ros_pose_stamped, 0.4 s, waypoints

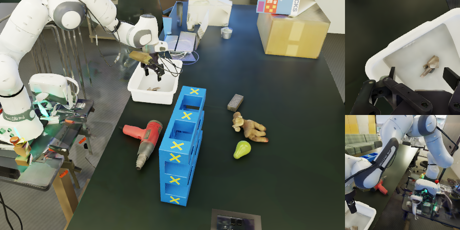R 488 470 148, 5 -2 -100, -85 53 -5, 89. Camera 804 -922 1062, -12 76 -64, 99 15 0
pose: {position: {x: 0.4876, y: 0.4698, z: 0.1479}, orientation: {x: -0.486, y: 0.874, z: -0.020, w: 0.016}}
gripper: {position: 0.0892}

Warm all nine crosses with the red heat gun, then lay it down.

pose: {position: {x: 0.4973, y: 0.2953, z: 0.1431}, orientation: {x: -0.583, y: 0.809, z: -0.046, w: 0.058}}
gripper: {position: 0.0888}
